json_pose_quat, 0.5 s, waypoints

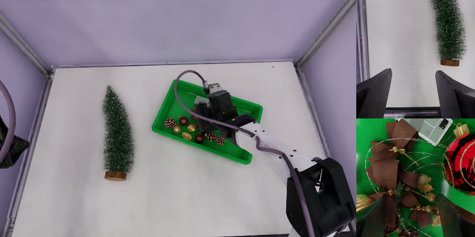R 467 -129 35, 59 15 -79, 19 -98 -5, 62. L 296 349 358, 71 -1 -71, -2 -100 -1, 59. Camera 153 3 758, 41 -2 -91, -4 -100 0
{"right": {"position": [0.467, -0.129, 0.035], "rotation": [0.052, -0.943, -0.081, -0.320], "gripper": 0.062}, "left": {"position": [0.296, 0.349, 0.358], "rotation": [0.002, 0.924, -0.013, 0.381], "gripper": 0.059}}

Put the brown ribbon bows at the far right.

{"right": {"position": [0.463, -0.126, 0.127], "rotation": [0.053, -0.942, -0.080, -0.321], "gripper": 0.021}, "left": {"gripper": 0.058}}
